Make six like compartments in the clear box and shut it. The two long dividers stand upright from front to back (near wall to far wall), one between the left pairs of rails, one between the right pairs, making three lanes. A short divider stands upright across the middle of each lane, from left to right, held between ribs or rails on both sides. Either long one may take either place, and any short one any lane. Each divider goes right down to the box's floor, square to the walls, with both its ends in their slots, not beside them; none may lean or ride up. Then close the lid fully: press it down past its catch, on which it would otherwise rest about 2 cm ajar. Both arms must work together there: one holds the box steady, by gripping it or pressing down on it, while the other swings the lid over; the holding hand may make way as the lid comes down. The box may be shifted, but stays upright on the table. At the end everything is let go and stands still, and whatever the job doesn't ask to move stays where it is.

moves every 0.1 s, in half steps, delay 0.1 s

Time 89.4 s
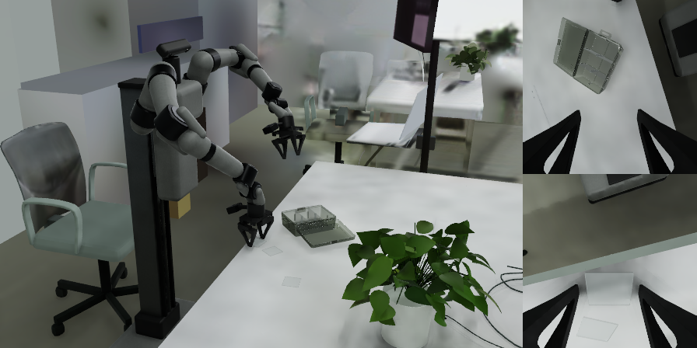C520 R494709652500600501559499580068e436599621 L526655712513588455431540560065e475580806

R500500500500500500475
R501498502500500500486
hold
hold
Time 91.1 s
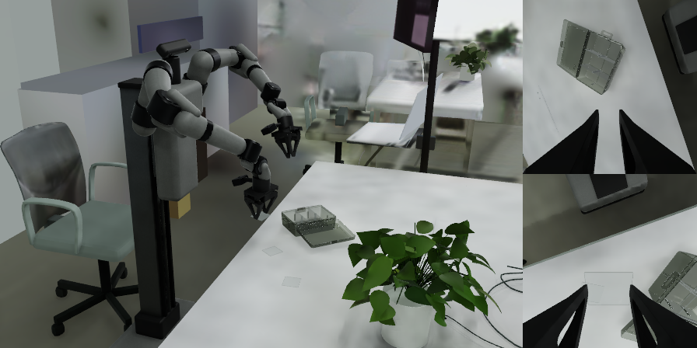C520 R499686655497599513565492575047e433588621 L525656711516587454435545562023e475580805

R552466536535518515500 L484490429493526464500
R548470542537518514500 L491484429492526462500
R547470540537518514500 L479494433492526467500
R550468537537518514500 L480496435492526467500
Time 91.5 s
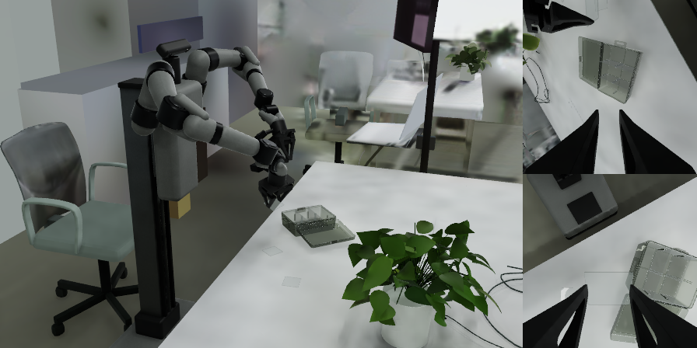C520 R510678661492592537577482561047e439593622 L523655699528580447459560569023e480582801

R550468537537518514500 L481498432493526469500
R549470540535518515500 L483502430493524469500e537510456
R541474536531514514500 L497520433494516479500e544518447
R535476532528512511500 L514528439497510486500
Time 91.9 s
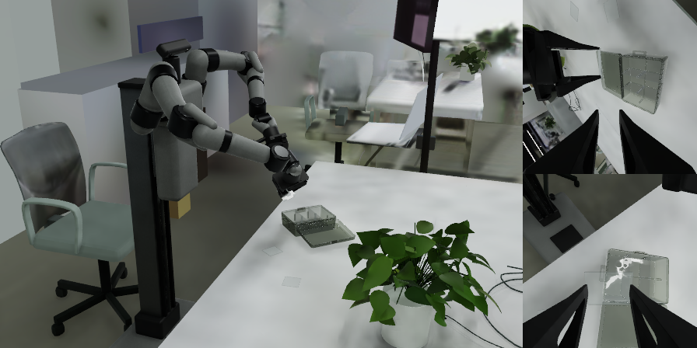C520 R521670669490577563587477543047e445600625 L519658685534571438486569571023e487586794

R524484519519508506500 L519518453497504492500
R515490512512506504500 L508518469
R506496504505502502500 L506506483
R503498501 L508500493
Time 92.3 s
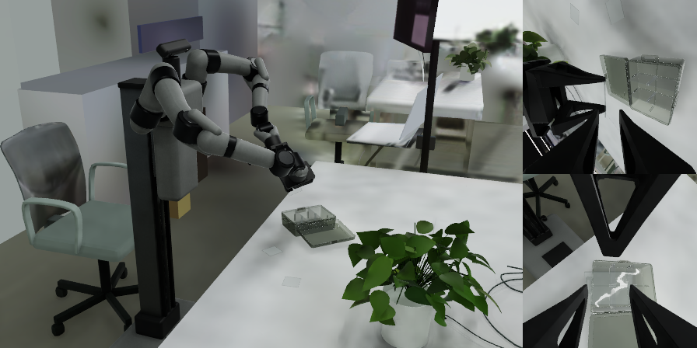C520 R525668672491571570590476536047e448603626 L521662679534570437489569571023e492590789

R502498499 L505496496
L505496496
L505496496
L505496496
L504496499
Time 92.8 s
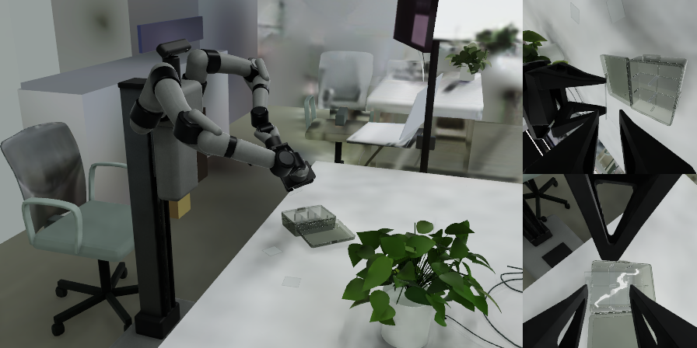C520 R525668672491571570590476536047e448604626 L522662679535569437489570571023e492590788

hold
hold
L502504495
L505508492
L508518480
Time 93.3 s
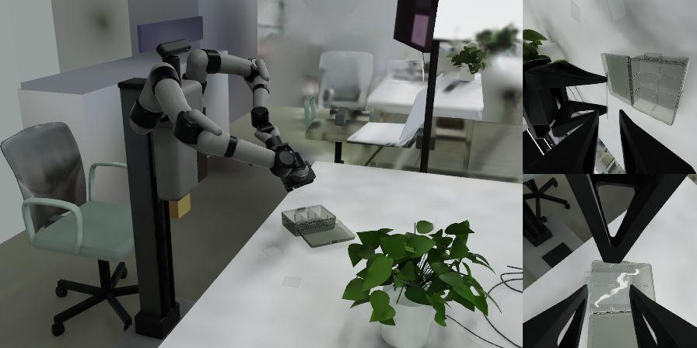C520 R525668672491571570590476536047e448604626 L522662678535569437489570571023e493591787

L510524475
L507524474
L505520479
L503512486
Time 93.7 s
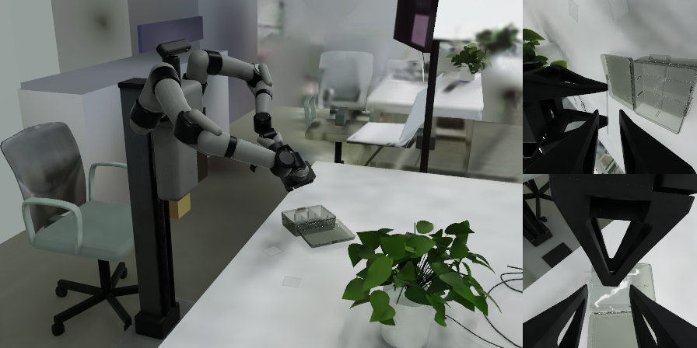C520 R525668672491571570590476536047e448604626 L525666673535569437489570571023e496595783

L501508491
L500502494
hold
hold
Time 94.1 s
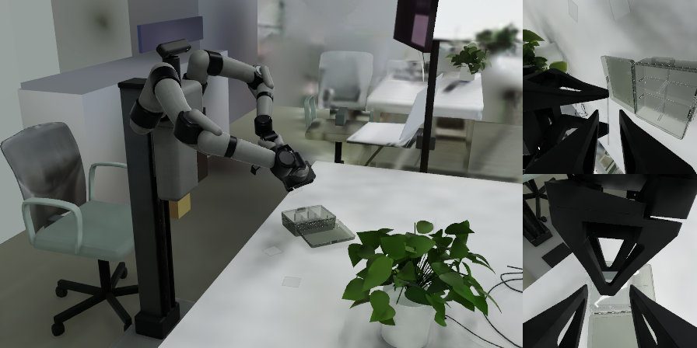C520 R525668672491571570590476536047e448604626 L525667672535569437490570571023e496596782

hold
L500500500500500500477
L500500500500500500477
L500500500500500500490
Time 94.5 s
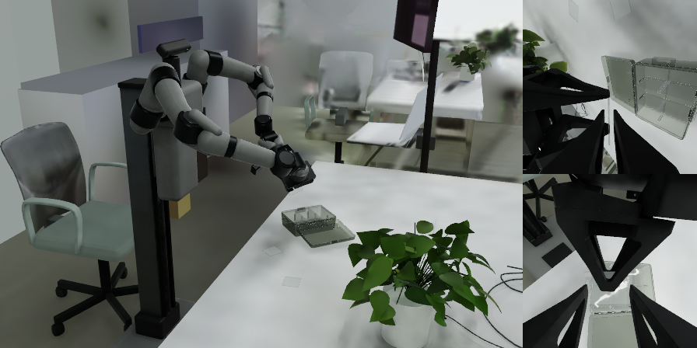C520 R525668672491571570590476536047e448604626 L525667672535569437490570571005e496596782

hold
hold
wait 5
R500500500500500500522
R500500500500500500522
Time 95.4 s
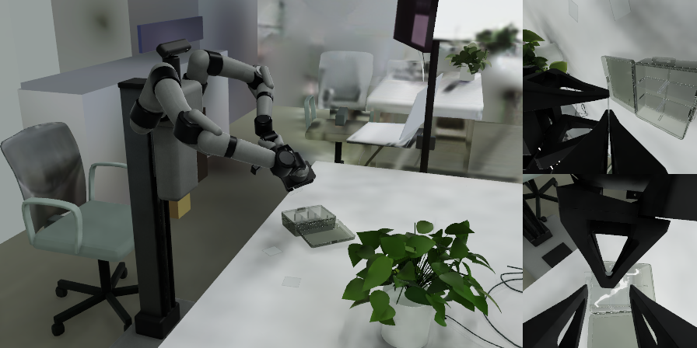C520 R525668672491571570590476536054e448604626 L525667672535569437489570571001e496596782

R500500500500500500514
hold
hold
hold
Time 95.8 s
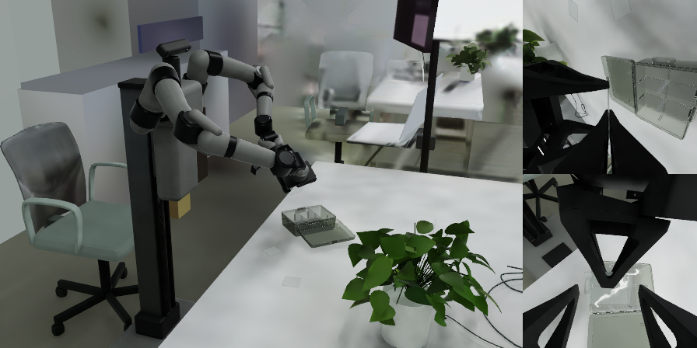C520 R525668672491571570590476536067e448603626 L525667672535569437489570571001e496596782

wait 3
R501486487
R504472471
R497468435490500497500
R486472411482498496500
R471500400470498494500 L505502502506500504500
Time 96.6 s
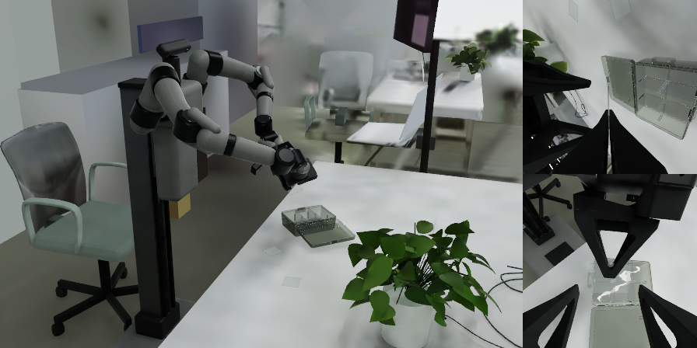C520 R525664666490572569589477538067e447602625 L525667672535569437489570571001e497596782

R461530406463498492500 L510504505514498510500
R452546417463496492500 L521502509528494517500
R453546424466494494500 L526500512538492522500
R457548435461494493500 L530498512541492525500
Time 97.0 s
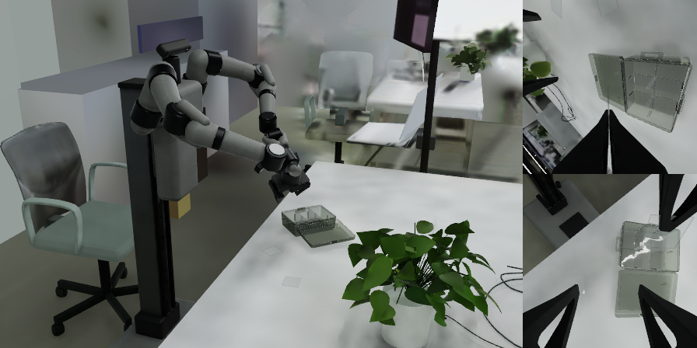C520 R517670648492587549588483545067e441596622 L529669675531580449481558579001e497594780

R463546447458494490500 L528500511542492527500
R470552471455494489500 L523502511542492527500
R475552479453494489500 L522500509541494525500
R479566489460494489500 L522504509539494526500
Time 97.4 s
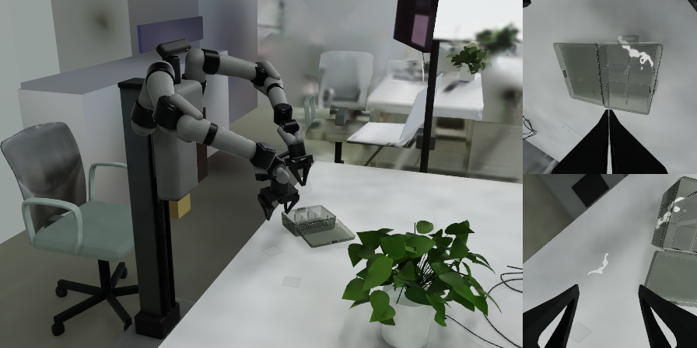C520 R509683638496599516584495553067e435592621 L536670679515597482465522591001e501592769

R484576491467494491500 L522510509539492526499
R489584493481496494500 L508536504525496516500
R495586504 L495558493510500509500
R500564511 L488564496502504506500
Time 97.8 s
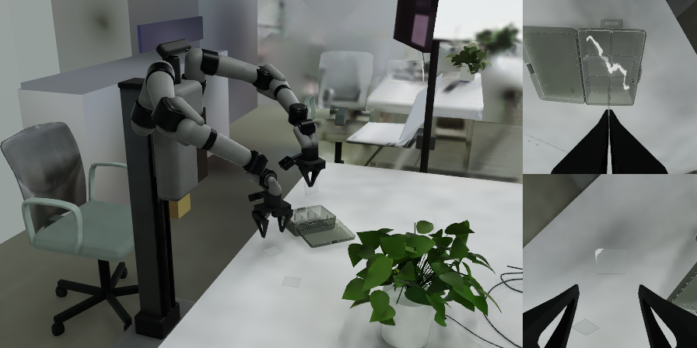C520 R507696636500600500583500556067e435594621 L541673680504600501459501591001e503594760

R497544499 L492560501
R500520500 L496536500
R502506499 L498522501
L495512498
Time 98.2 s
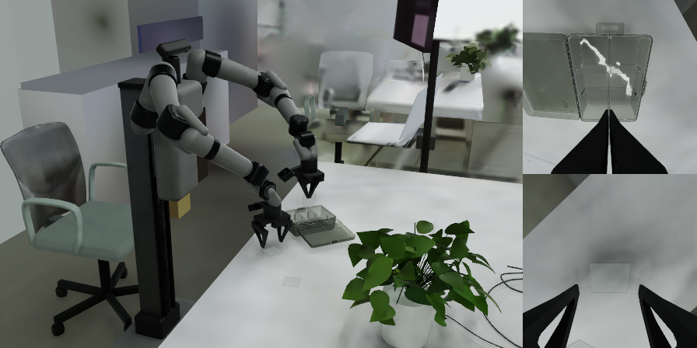C520 R507704637500600500583500556067e438599622 L540682680502600501460500592001e503599758

L496508500
L496506501
L496506501
L496504501
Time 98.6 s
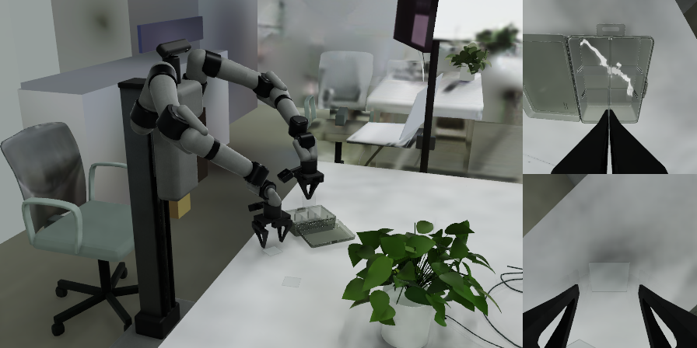C520 R507704637500600500583500556067e438599622 L540683680502600501460500592001e503599758

L498504501
hold
hold
hold
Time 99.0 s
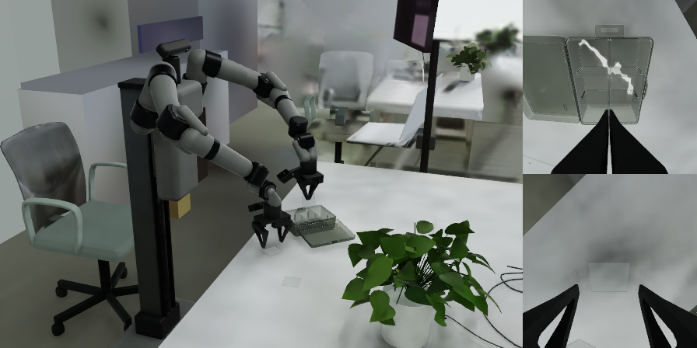C520 R507704637500600500583500556067e438599622 L540683680502600501461500592001e503599758

hold
L501504502
L501508504
L501508504
L501508504
L501508502
L500510500
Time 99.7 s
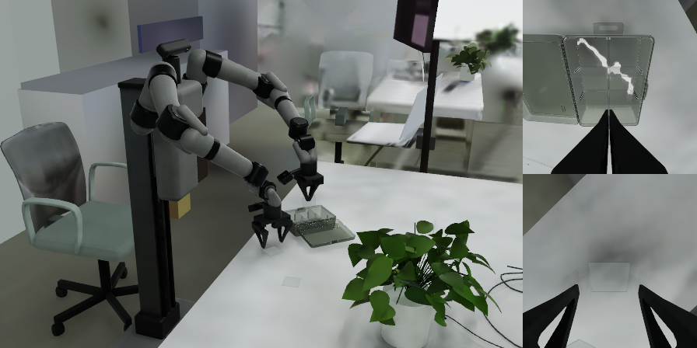C520 R507704637500600500583500556067e438599622 L540685681502600501461500592001e503600758

L499510498
L497510499
L497510499
L500512500
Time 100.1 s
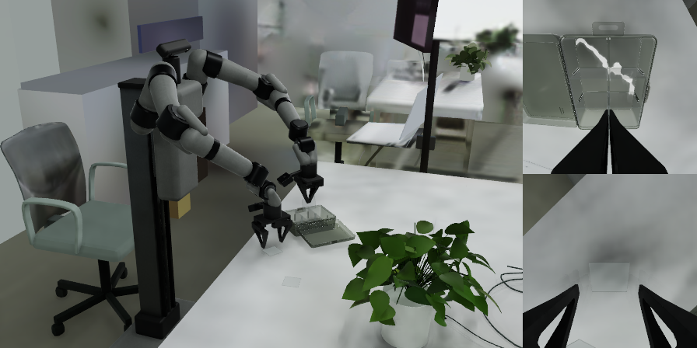C520 R507704637500600500583500556067e438599622 L540687681502600501461500592001e503601757

L500510500
L497508499
L499510498
L500506500
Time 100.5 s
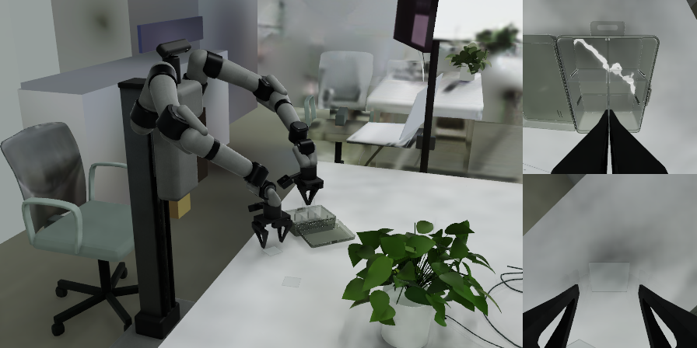C520 R507704637500600500583500556067e438599622 L540689681503600501461500592001e503602757

L500506500
L500504500
L499504498
L499504498502498499500
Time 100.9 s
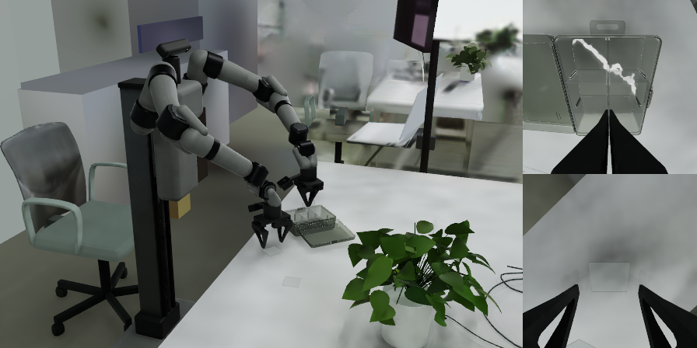C520 R507704637500600500583500556067e438599622 L540690681502600501461500592001e503603757

L499506498
L497506499
L498506501
L500506500
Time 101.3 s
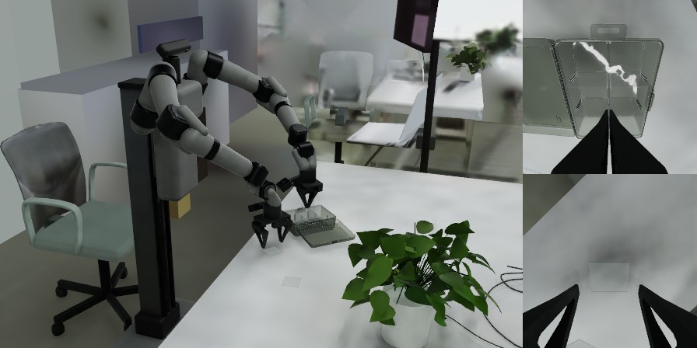C520 R507704637500600500583500556067e438599622 L539691680502600502461499592001e503603756

L500506500
L500506500500500500500
L503508501
L503510501499500503499
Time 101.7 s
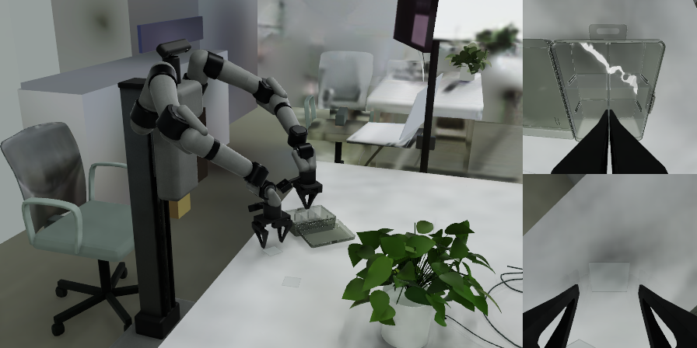C520 R507704637500600500583500556067e438599622 L539692681502600502461499592001e503604756

L502510499
L501508497
L503504497497500503499
L503504497495500508500
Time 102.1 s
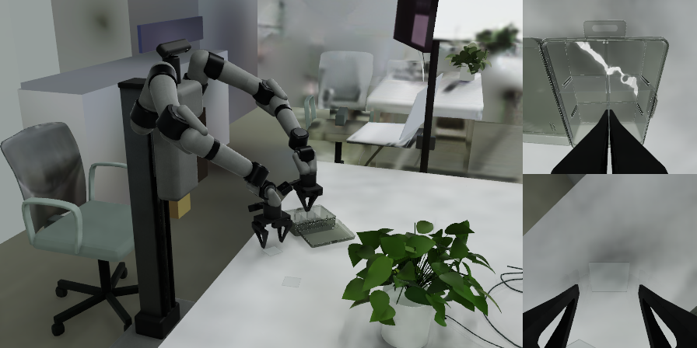C520 R507704637500600500583500556067e438599622 L539695681500600502462498592001e503606755

L506506498495498508499
L504506499496498508500
L499506496496498508499
L498506494496498508500
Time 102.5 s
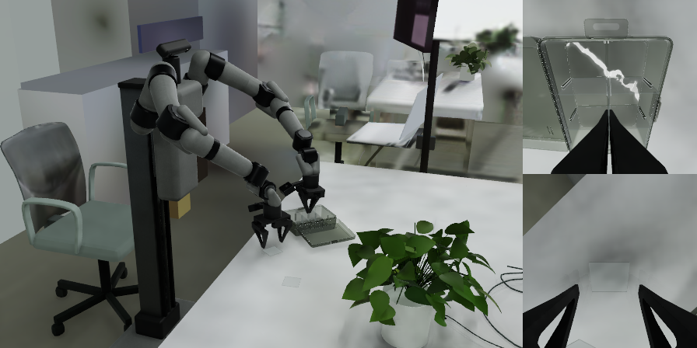C520 R507704637500600500583500556067e438599622 L540697682496600500462499592001e504608755

L499508496496498508500
L499506496496500508500
L499504496498498505500
L499504496
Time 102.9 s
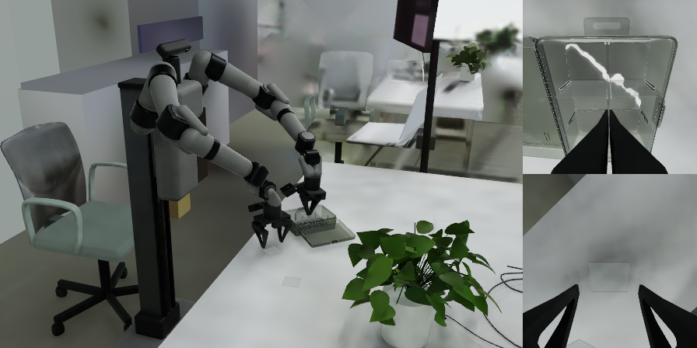C520 R507704637500600500583500556067e438599622 L541699682493600498462499592001e503610754

L498506494
L499506496
L501506497
L500506496
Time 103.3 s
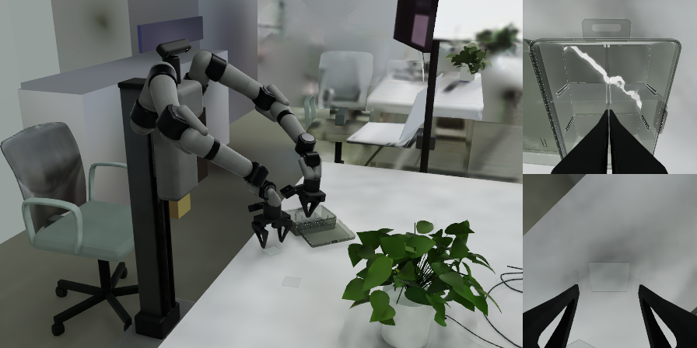C520 R507704637500600500583500556067e438599622 L540700682492600498461498592001e503610754

L500508496
L502506495
L502504495
L502502495
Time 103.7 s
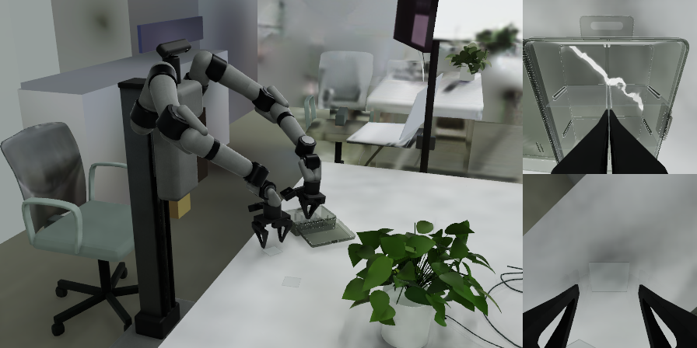C520 R507704637500600500583500556067e438599622 L540702681492600498461498592001e503611753

hold
L500500500
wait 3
L500500500500500500517
L500500500500500500517
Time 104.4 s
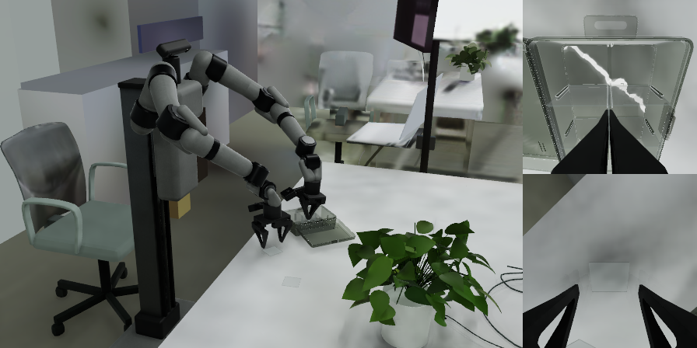C520 R507704637500600500583500556067e438599622 L540702681492600498461499592004e503612753

L500500500500500500513
L504496499
L504496499
L502496499
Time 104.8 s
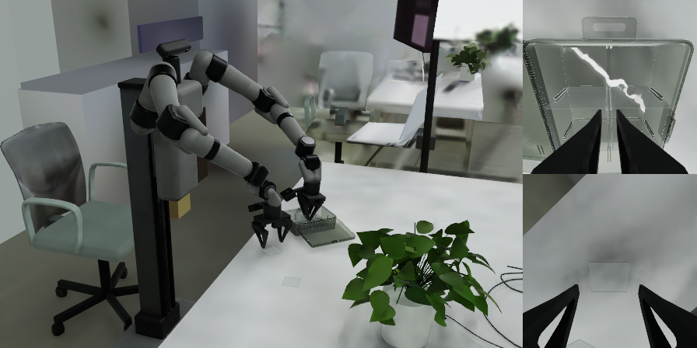C520 R507704637500600500583500556067e438599622 L540703681492600498461499592017e503612753

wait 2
L502498499500500500483
L502498499500500500483
L500498500500500500495
hold
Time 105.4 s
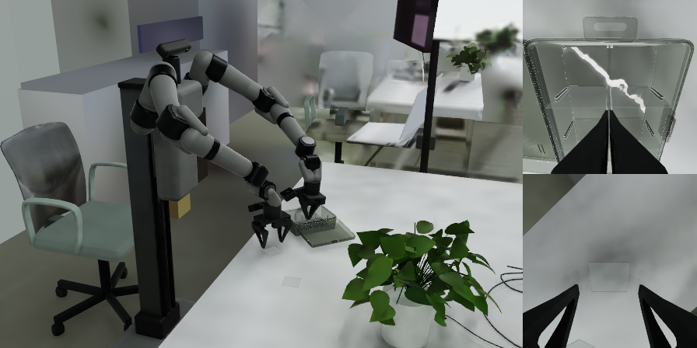C520 R507704637500600500583500556067e438599622 L540702681492600498461499592001e503612753

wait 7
L498498501500498500500
L497498503500496500500
L499498503500494500500
L501504508
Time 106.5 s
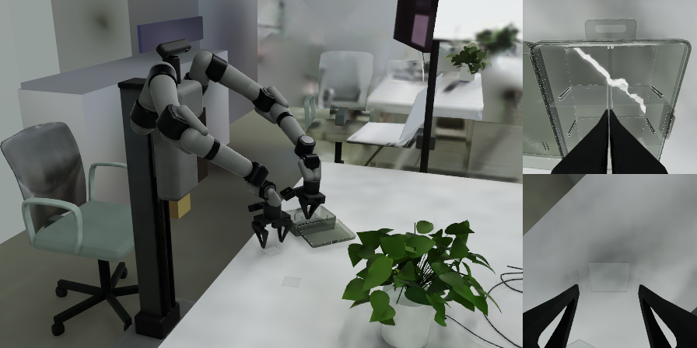C520 R507704637500600500583500556067e438599622 L540701680492600497460500592001e503612753

L501504508
L500504506
L500504506
L501506504500502500499
L501506502500506500499
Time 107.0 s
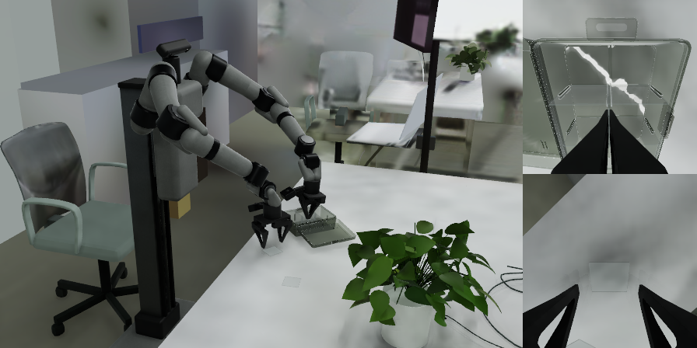C520 R507704637500600500583500556067e438599622 L540701680492600497459500591001e503612754

L501504502
L501504502
hold
hold
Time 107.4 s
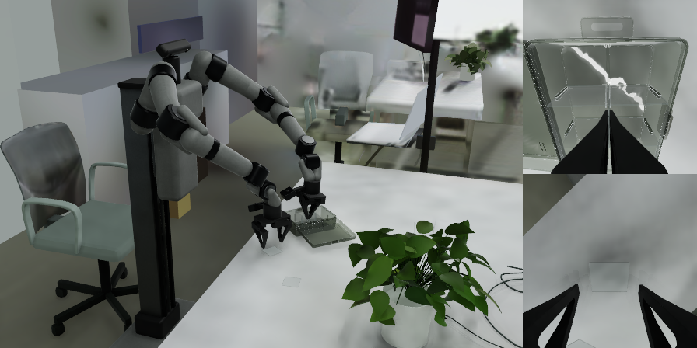C520 R507704637500600500583500556067e438599622 L540702681492600497461499592001e503612754

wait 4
L500500500500500500518
L500500500500500500517
L500500500500500500513
hold
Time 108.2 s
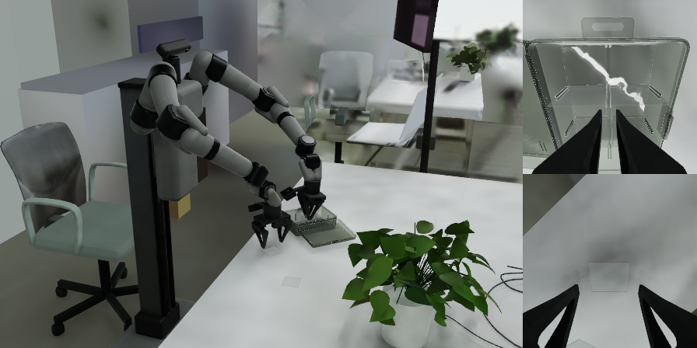C520 R507704637500600500583500556067e438599622 L540702681492600497461499592017e503612754

hold
hold
L500500500501500502483
L500500500500500500483
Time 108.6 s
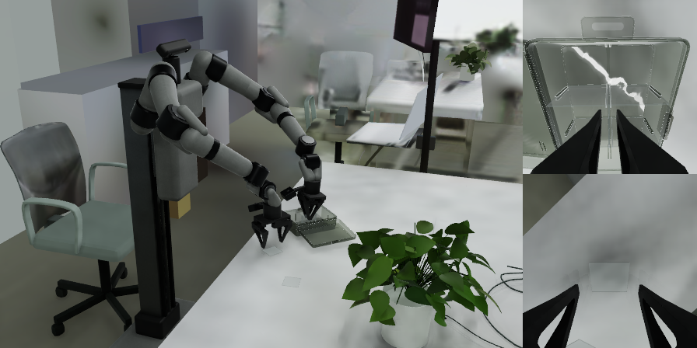C520 R507704637500600500583500556067e438599622 L540702681492600497461499592011e503612754

L500500500500498500495
hold
hold
hold
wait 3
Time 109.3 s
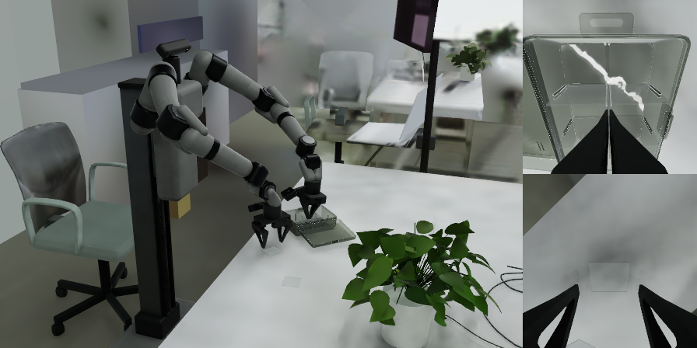C520 R507704637500600500583500556067e438599622 L540702681492600498461499592001e503612754

hold
L500502500
L500504500500498500500
L498504501500492500499
L499506503501488502500
L498504501501490502499
L499504503500492500500
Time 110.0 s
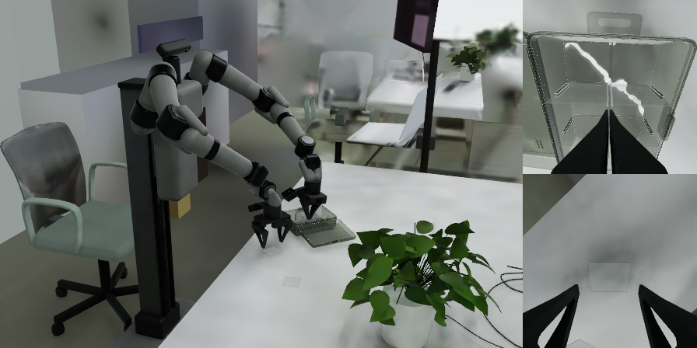C520 R507704637500600500583500556067e438599622 L541702681493600497456499590001e503612754

L501502502500500500499
L498502501501508502500
L499498498500510500500
L503498501500508500500
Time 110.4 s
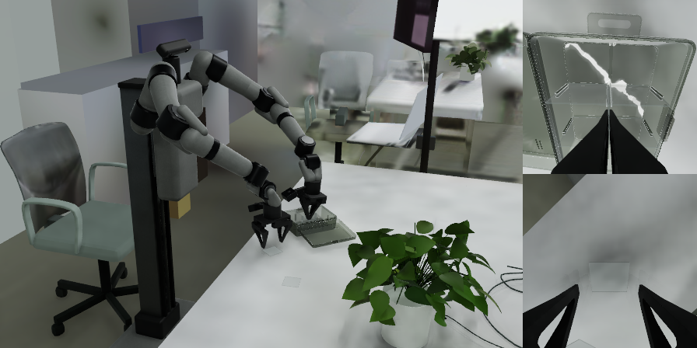C520 R507704637500600500583500556067e438599622 L540702681492600497456499590001e503612754

L503498503500506500500
L503500503
hold
hold
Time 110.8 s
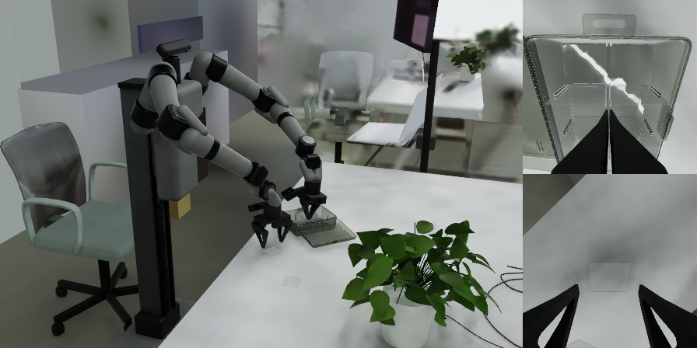C520 R507704637500600500583500556067e438599622 L540702681492600497459499591001e503612754

hold
hold
L503500501502500499517
L500498500500500500518
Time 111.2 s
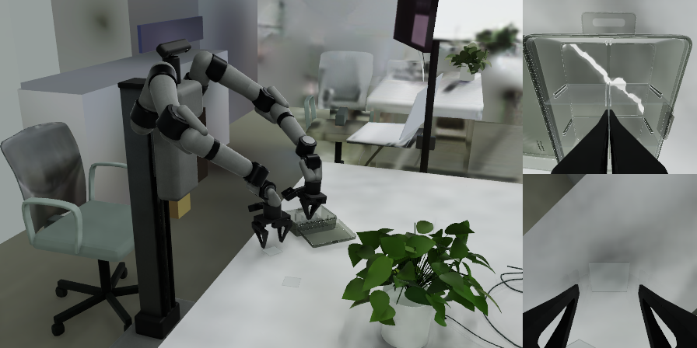C520 R507704637500600500583500556067e438599622 L541702681492600497459499591003e503612753

L497498499500500500513
hold
hold
hold
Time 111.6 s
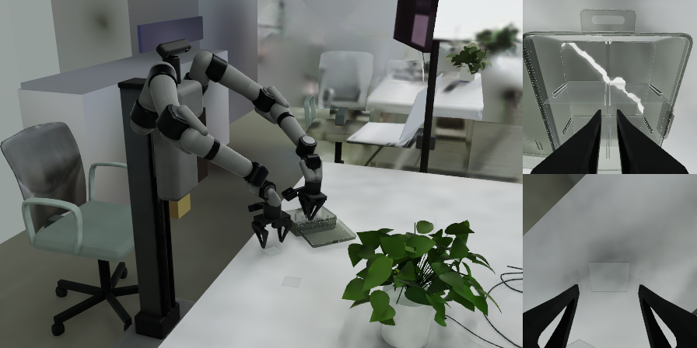C520 R507704637500600500583500556067e438599622 L541702681492600498459499591017e503612753

hold
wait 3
R503510501 L502486499
R503520501 L502474499
R501524502 L502446499
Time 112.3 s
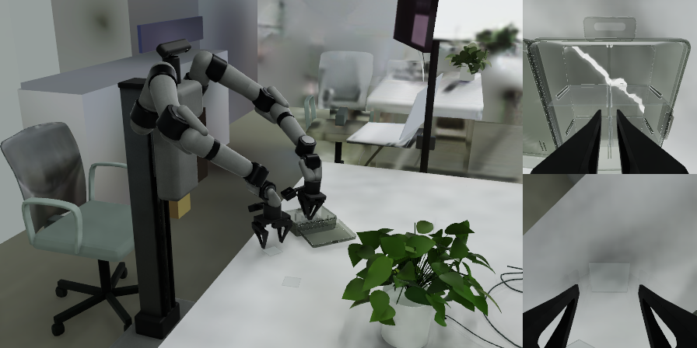C520 R507705637500600500583500556067e438600622 L540700680492600497460500592017e503610754

R501522502501500502500 L505426507
R503512501 L507426508
R505504502 L507438506
R505500502 L504460505
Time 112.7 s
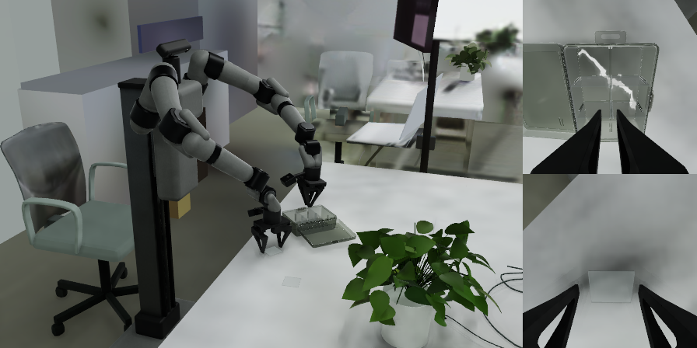C520 R506708637499600500583501556067e439602622 L540686680492600497460499592017e504604757

R504500500 L503474503
L503486503
L503492503
L503496503
